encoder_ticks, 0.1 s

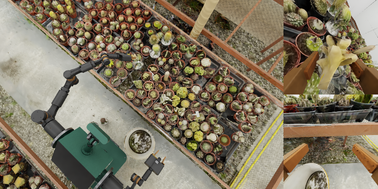R joints 108 -92 76 124 -29 -31 -156, 349 -430 727, 93 -1 -37, -2 -100 -2, 72. L joints -41 71 -5 -42 -100 33 -28, 819 307 868, 70 -46 -54, -4 -79 61, 44. Camera 365 -195 2204, 18 16 -97, 66 -75 0
3278,1004,2912,3457,1718,1697,269,72,1578,2855,1992,1565,907,2427,1732,44

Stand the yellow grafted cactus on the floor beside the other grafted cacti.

3278,1004,2912,3457,1718,1697,269,71,1578,2855,1992,1565,907,2427,1732,0
